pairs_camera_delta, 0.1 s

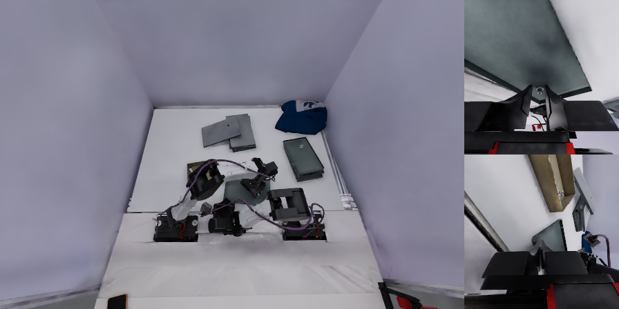R -35 233 956, -36 -45 82, 30 -89 -36, 0. L 125 203 975, -4 50 87, 71 -60 38, 30. Camera 969, 0 -50 -87

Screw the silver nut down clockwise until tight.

R: position x=+0 y=+0 z=+0 | L: position x=+5 y=-1 z=-3 rotation rx=-0.5 ry=+0.9 rz=-0.3 grip=-1
